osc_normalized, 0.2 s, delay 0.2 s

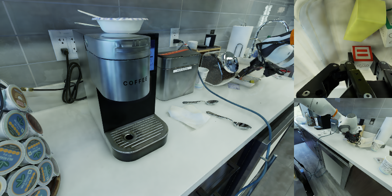R 770 -422 24, 57 -2 -82, 4 100 1, 32. Camera 347 617 367, 73 -48 -49, -55 -84 1

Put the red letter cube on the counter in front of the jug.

[-0.013, -0.007, 0.022, 0.000, 0.000, 0.000, 1.00]
